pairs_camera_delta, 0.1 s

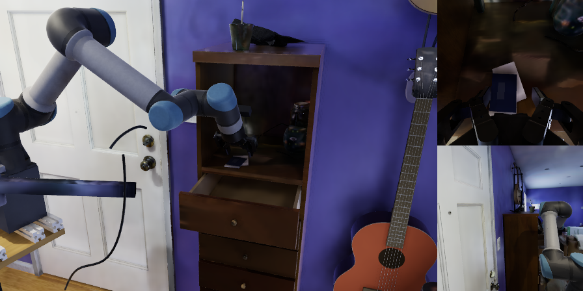R 70 23 1191, 22 56 80, 94 11 -34, 68. Camera 493, 0 -94 -35

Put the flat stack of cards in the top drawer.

position x=-17 y=-9 z=-3 rotation rx=-3.6 ry=+3.9 rz=+4.3 grip=+1
